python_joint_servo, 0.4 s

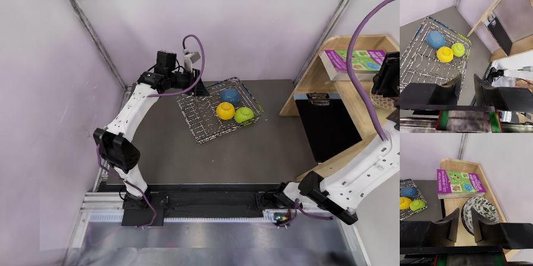R joints -42 77 129 -69 -21 -26, 245 -463 519, 90 -33 -27, -24 -92 31, 32. L joints -23 104 108 -38 43 -9, 390 17 320, 30 -86 -41, -70 -49 52, 31. Camera -111 19 854, 49 3 -87, 0 -100 -4
right.servo_j([-0.741, 1.340, 2.252, -1.200, -0.366, -0.445])
right.gripper.move(0.032)
left.servo_j([-0.393, 1.818, 1.878, -0.663, 0.743, -0.155])
left.gripper.move(0.031)

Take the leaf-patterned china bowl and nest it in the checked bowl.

right.servo_j([-0.733, 1.350, 2.273, -1.204, -0.358, -0.432])
